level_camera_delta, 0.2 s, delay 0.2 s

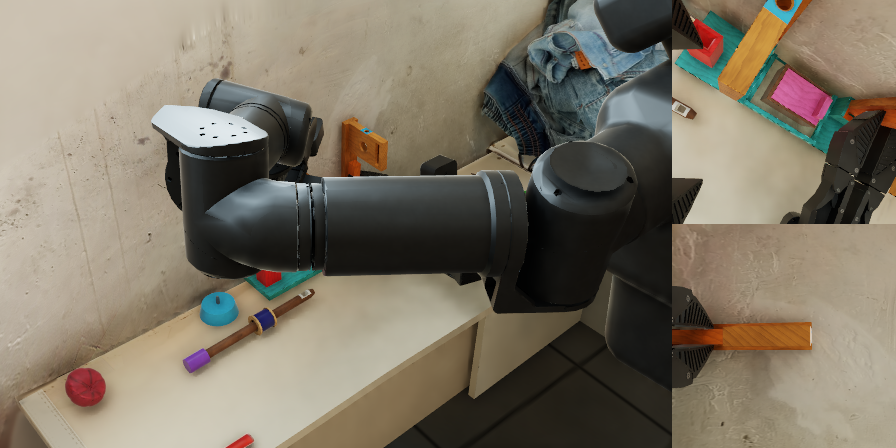R 36 807 1155, -64 8 76, 76 0 65, 14. L -36 822 984, 12 94 33, 95 -1 -33, 108. Camera 904, 0 61 79, 100 0 0

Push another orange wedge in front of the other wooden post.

R501509500500500499486 L500500500
